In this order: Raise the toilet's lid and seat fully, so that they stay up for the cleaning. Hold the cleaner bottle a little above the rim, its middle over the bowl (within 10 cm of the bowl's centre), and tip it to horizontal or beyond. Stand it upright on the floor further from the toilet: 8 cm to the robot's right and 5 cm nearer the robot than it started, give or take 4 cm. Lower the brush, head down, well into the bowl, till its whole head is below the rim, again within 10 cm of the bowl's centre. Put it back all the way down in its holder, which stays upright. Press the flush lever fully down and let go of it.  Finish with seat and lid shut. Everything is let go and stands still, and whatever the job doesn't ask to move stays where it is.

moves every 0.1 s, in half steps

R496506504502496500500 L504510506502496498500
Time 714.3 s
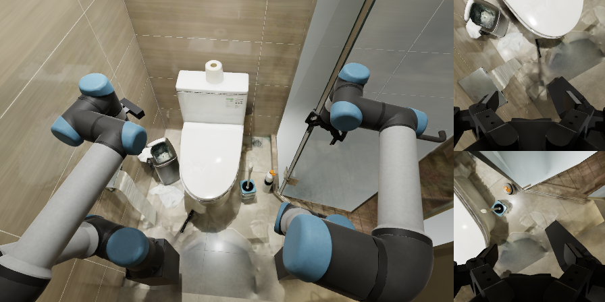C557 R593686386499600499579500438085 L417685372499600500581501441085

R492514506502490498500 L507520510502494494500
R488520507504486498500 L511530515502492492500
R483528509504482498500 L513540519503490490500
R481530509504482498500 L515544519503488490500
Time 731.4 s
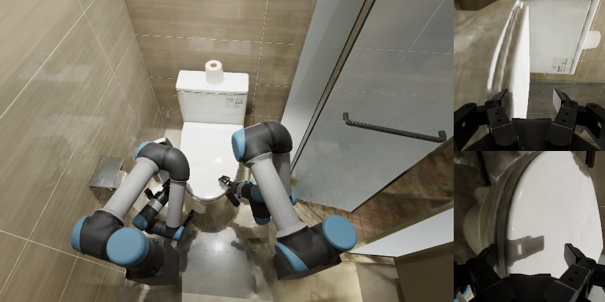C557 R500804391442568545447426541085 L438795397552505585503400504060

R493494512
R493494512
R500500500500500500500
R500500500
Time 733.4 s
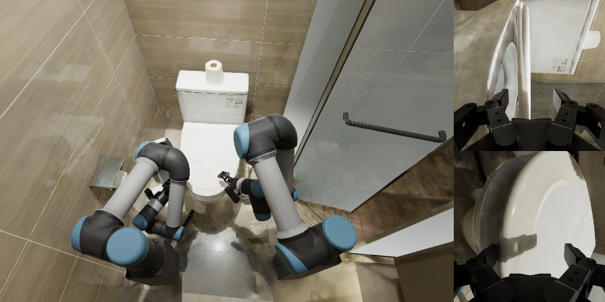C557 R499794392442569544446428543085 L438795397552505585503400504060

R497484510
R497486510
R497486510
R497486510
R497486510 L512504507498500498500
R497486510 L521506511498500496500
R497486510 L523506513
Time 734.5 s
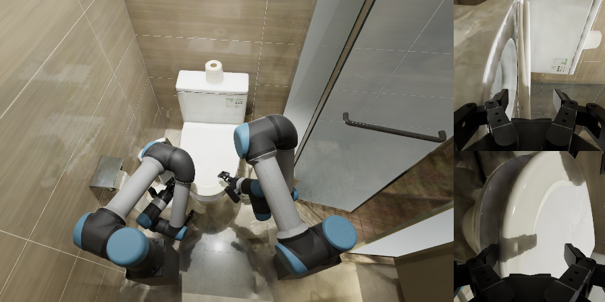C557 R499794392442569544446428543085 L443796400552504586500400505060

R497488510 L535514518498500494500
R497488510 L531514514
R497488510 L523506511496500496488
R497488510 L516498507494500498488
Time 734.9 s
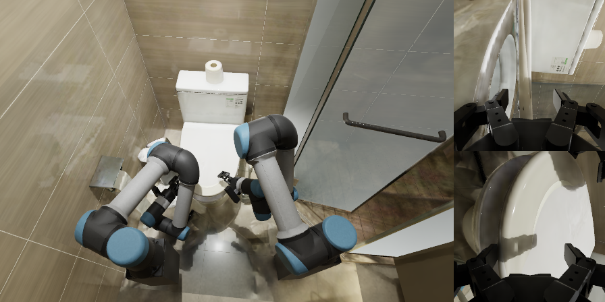C557 R499794392442569544446428543085 L446797402552503586498400505060

R506482502 L508494502492500500478
R514478495 L504490502492500500478
R521474487 L502490500494500500489
R527472482 L502488500494500500490
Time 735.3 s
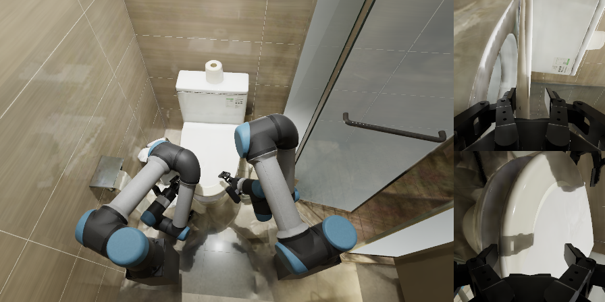C557 R501792391442569544446427542085 L447796402552505586497400508038

R531472478 L502486502
R534472476 L502486502
R534472476 L502484502496502500500
R534474476 L502484502
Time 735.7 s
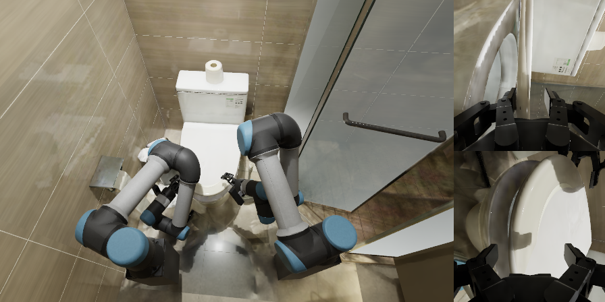C557 R504790387442568545446427542085 L447795402552507585497400509038

R534476476500498498500 L502482502494502500500
R536478474498498496500 L502478502
R536480474498496492500 L502476504494500500500
R538480474498496492500 L502474504494500500500
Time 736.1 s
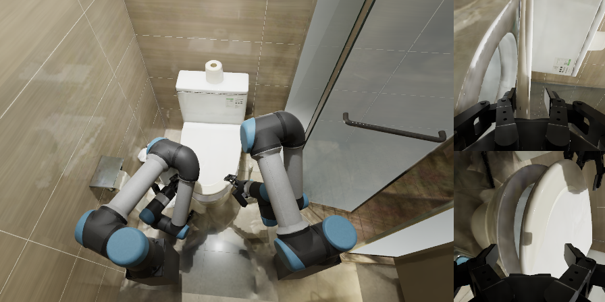C557 R508788384443570543445428542085 L447793403552509585497401512038

R538480474498494492500 L502472504492500500500
R538480474498494492500 L502472504492500500500
R538480474498494492500 L502472504492500500500
R533486482499492490500 L502466508490500499500
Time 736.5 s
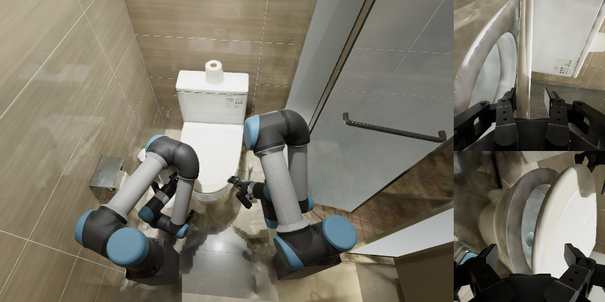C557 R513786380444572541441431541085 L447790403552512585497401515038

R529494490497490488500 L501460510490502499500
R524500495497488488500 L503456512488502499500
R522506499495488486500 L503452512486502499500
R520508503495488486500 L503450512486500497500
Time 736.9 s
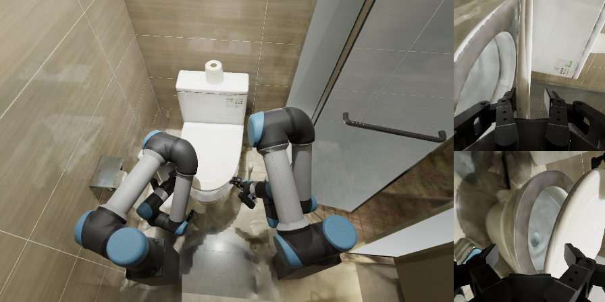C557 R516786379446576537435435540085 L447785404552516584498402520038

R520510503495488486500 L501450512486500497500
R516508505495490488500 L501458510488500497500
R516508507497490490500 L501458512488500499500
R515508509497490490500 L501458514488500499500
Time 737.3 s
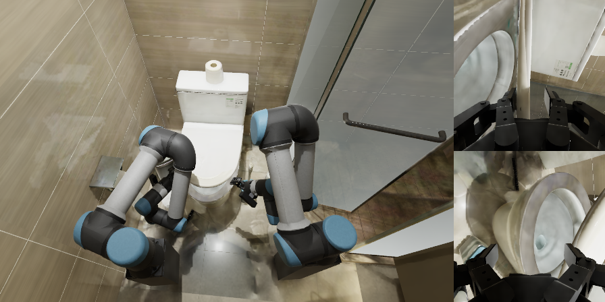C557 R518788379448579532430439538085 L447781406552520583497403525038

R515508509497490490500 L501456514488500499500
R515510511497490490500 L501454516486500499500
R515510511497490490500 L501452518486502499500
R515510513497490488500 L501452518486502499500
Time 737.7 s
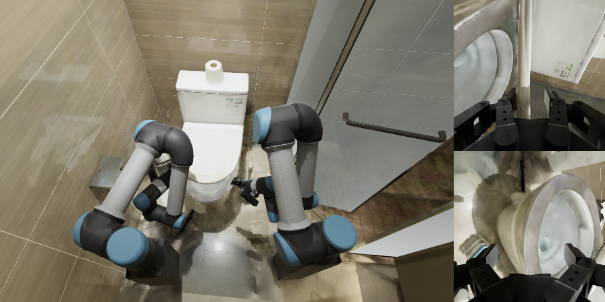C557 R519789379450582528426443536085 L447776408553525581497405531038

R515510513497490488500 L501452518486502499500
R513506513499492490500 L501460514488500499500
R513506513498492492500 L501460516488500499500
R513506513498492492500 L501460518488500499500
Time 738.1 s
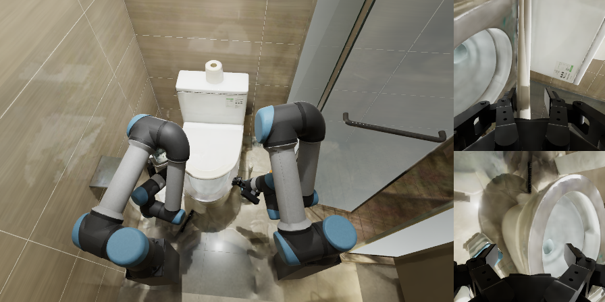C557 R520791380453585525422447534085 L448771410553529580497407536038

R513508513496492492500 L501458520486500499500
R515508515497490490500 L501456522486500499500
R515510515497490490500 L501456524486500499500
R515510515497490490500 L501456524486500497500
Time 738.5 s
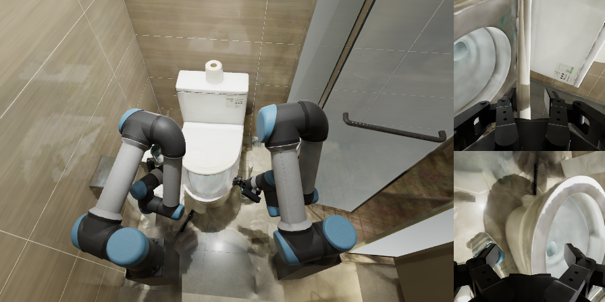C557 R522792381455587521419450531085 L448766412553534578497409542038

R515510515497490490500 L501454524486500497500
R513508515499490490500 L501458522486500497500
R515506515497490490500 L501460522486500499500
R515506517497490490500 L501460524486500499500
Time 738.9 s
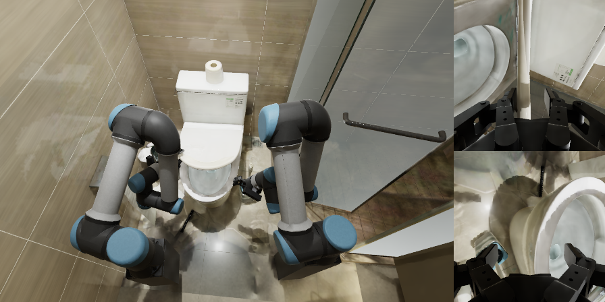C557 R523793382457589517416454528085 L448761415554538576496412547038

R515506517497490490500 L500460526486500499500
R515508517497490490500 L502458528486500499500
R515508517497490490500 L502458528486500499500
R515508517497490490500 L502458528486500499500
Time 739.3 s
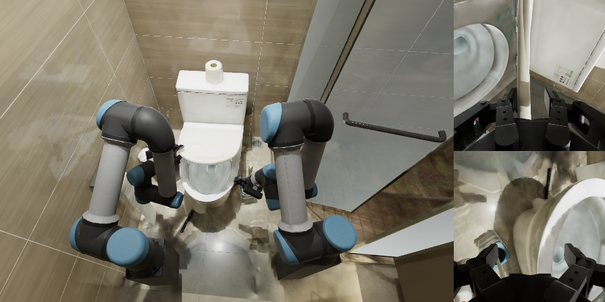C557 R525795383460591513413458526085 L448757418554542573496415552038

R515508517497490490500 L500458528486500499500
R515506517497490490500 L500462526486500499500
R515506517496490492500 L500462528488500499500
R515506517496490492500 L500462530488500499500
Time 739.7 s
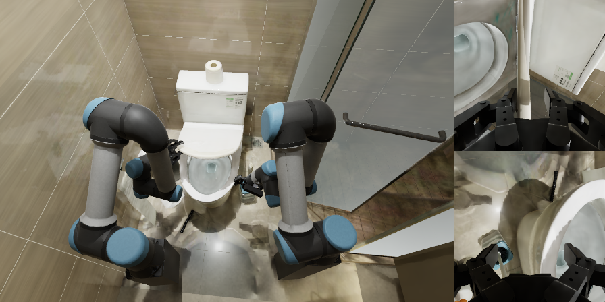C557 R526796384463592509410462522085 L448753422554547570496418557038

R515506519496490492500 L502462532488500497500
R515506519497488490500 L502460534486498497500
R517504519497488490500 L502460536486498497500
R517504519497488490500 L502460536486498497500
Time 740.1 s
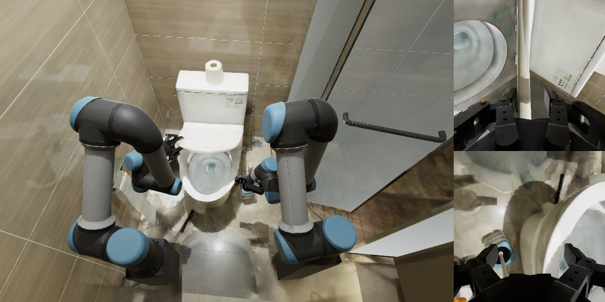C557 R527797385466594506408465519085 L448749425554550568495422562038

R517504519497488490500 L502460538486500499500
R515504519497490490500 L502464534488500499500
R515504519497490490500 L502466534488500499500
R517504521495490490500 L502466536488500499500
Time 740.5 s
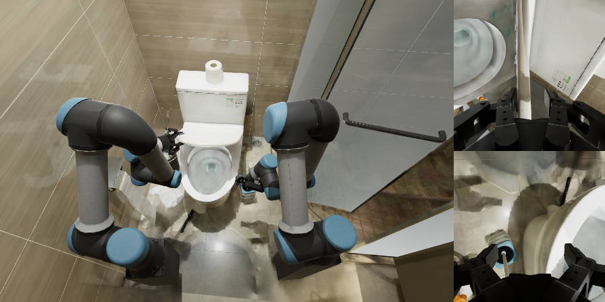C557 R529798386469595502406469515085 L449745429554554565495425566038

R517504521495488490500 L502466538488498499500
R517502521495488490500 L502466540488498499500
R517502521495488490500 L502466540486498499500
R519502521495488490500 L501466542486498499500
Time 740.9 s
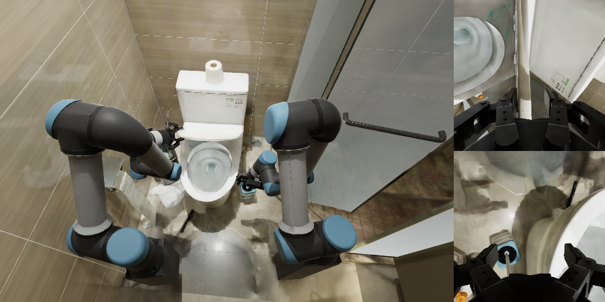C557 R531799388473596497404474511085 L449741434554557562494429570038

R519502521495488490500 L501466542486498499500
R517502519496488492500 L502468538488498499500
R517500519494488492500 L502470538488498499500
R517500521494488492500 L502472540488498499500
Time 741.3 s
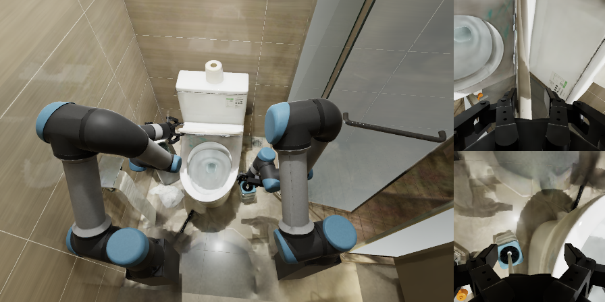C557 R532800389477597493403477507085 L449738438554561559494433574038

R519500521494488492500 L501472542488498499500
R519500523494488492500 L501472542488498501500
R521500523495488490500 L501472544486498501500
R521500523495488490500 L501472544486498501500
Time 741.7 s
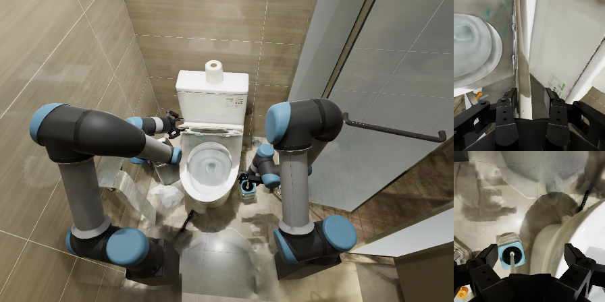C557 R534800391481597489402481502085 L449735443553564556493438578038

R521500523495486490500 L501472544486498501500
R519498521494488492500 L500474540488498499500
R517498521494488492500 L499474542488498499500
R517498523494488492500 L501476542488498499500
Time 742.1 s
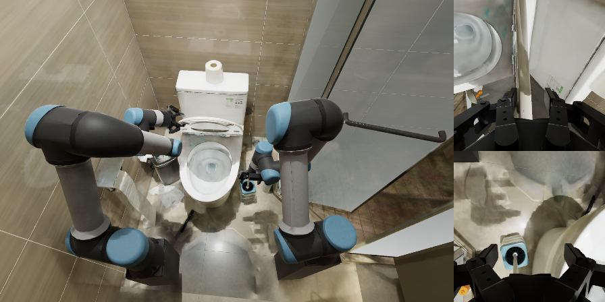C557 R536801393485598485401484498085 L449732448553567552493442581038

R517496523494488492500 L501476544488498501500
R519496525494488492500 L501476546486498501500
R519496525493486492500 L501478546486498501500
R519496525493486490500 L501478548486498501500
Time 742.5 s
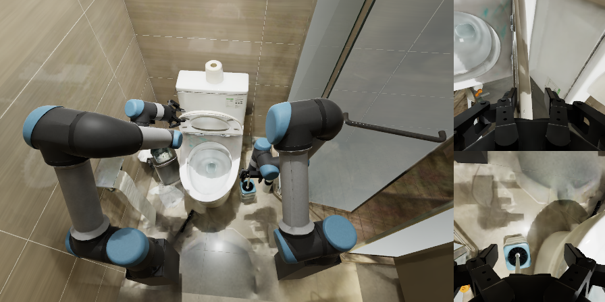C557 R538801395489598481401487493085 L450730453552570549493447584038

R519496525493486490500 L501478548486498501500
R517496523494488492500 L499480544488498501500
R517496523494488492500 L499482544488498501500
R517496523494488492500 L499486544488498501500
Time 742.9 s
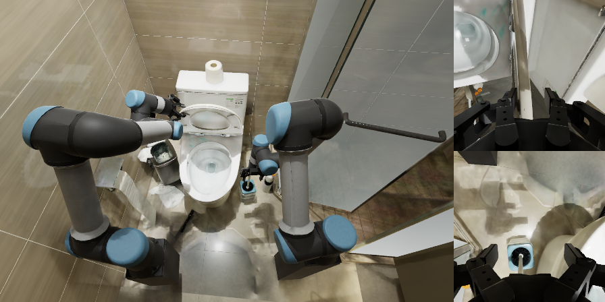C557 R540801397493597477401490488085 L450727458551573545492451587038

R517496523493488492500 L501488546486498501500
R519496525493488492500 L501490546486498501500
R519498525493486492500 L501490548484498501500
R519498525493486492500 L501492548484498501500
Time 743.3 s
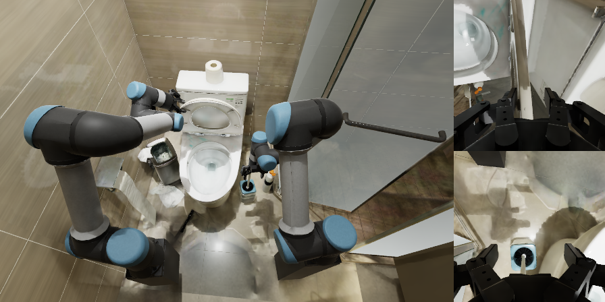C557 R542801399497597474402493483085 L450725463551576542492456590038

R519498525491486491500 L501492548484498501500
R517498521493488492500 L501494544486498499500
R517498523493488492500 L501496544486498499500
R517496525492488494500 L501498544486498501500
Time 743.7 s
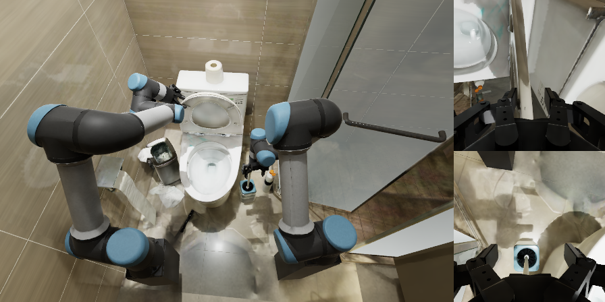C557 R543800402502596470403495478085 L450723469550578538491461592038

R516496527492486494500 L501498546486498501500
R516496529490486493500 L501500548486498501500
R516496529490486493500 L501500548484498501500
R518496529491486491500 L501500550484498501500
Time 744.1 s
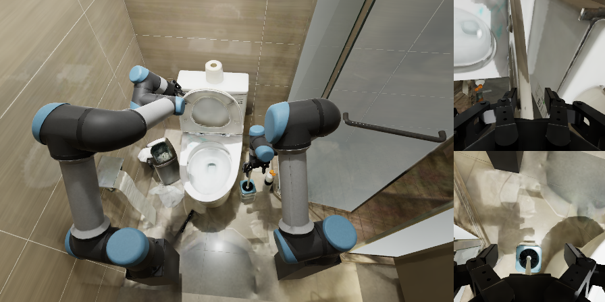C557 R545800405506594467404496473085 L450722474550580534491466594038

R518496529491486491500 L501502550484498501500
R516496527492488494500 L501502544486498501500
R516494529492488494500 L501504544486498501500
R516494533492488496500 L501506544486498501500
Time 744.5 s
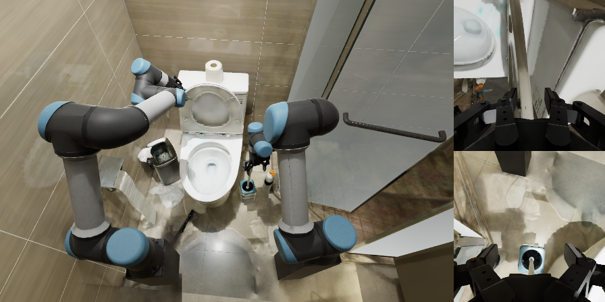C557 R547800408510593464405498468085 L450722480549582529490472595038

R518492537490486495500 L501506546486498501500
R520492539490486495500 L501508548484500501500
R520492541490486495500 L501508548484500501500
R522492541490486495500 L501510548484500501500
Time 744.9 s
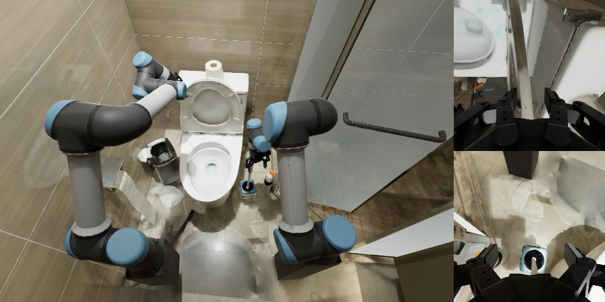C557 R548799412514591461407498463085 L450721485549584525490477597038

R522492541490486497500 L501510548484498501500
R520494537490488497500 L501510544486498501500
R522498537490488497500 L502510538488498501508
R524500540490488497500 L500512534488498501508
